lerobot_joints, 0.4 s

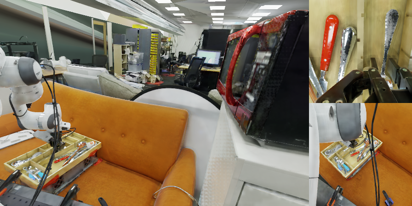R joints 32 73 -2 -82 12 154 31, 553 322 130, -5 2 -100, 19 98 1, 22. Camera -134 -465 838, 92 19 -35, 22 -97 6
{"j1.pos": 32.0, "j2.pos": 73.4, "j3.pos": -1.9, "j4.pos": -82.1, "j5.pos": 11.6, "j6.pos": 153.6, "j7.pos": 30.9, "grip.pos": 25}

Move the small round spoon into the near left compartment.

{"j1.pos": 31.8, "j2.pos": 74.2, "j3.pos": -1.8, "j4.pos": -81.0, "j5.pos": 11.6, "j6.pos": 153.4, "j7.pos": 30.8, "grip.pos": 26}
